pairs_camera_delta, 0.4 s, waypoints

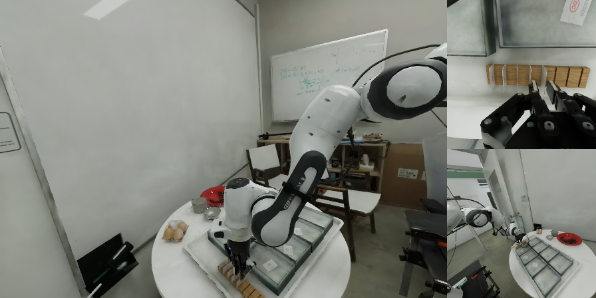R 53 426 616, 3 96 26, 65 18 -74, 21. Camera 628, -9 -97 -24

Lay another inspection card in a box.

position x=+8 y=+19 z=+2 rotation rx=-0.7 ry=+0.3 rz=-1.2 grip=-1
